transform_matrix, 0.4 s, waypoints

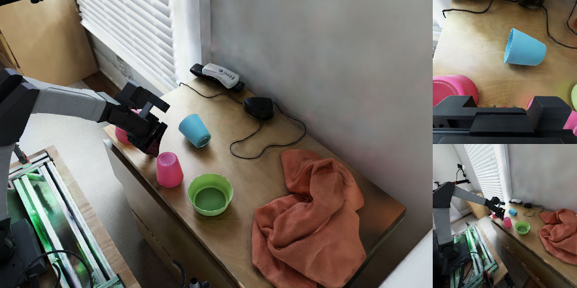R 441 108 21, 52 2 -85, 21 -97 10, 41. Camera 236 -585 881, 34 55 -76, 85 -53 0
matrix: 0.825 0.211 0.524 0.441 0.234 -0.972 0.023 0.108 0.514 0.103 -0.851 0.021; gripper: 0.041

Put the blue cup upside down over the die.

matrix: 0.868 0.161 0.470 0.426 0.171 -0.985 0.023 0.106 0.467 0.060 -0.882 0.067
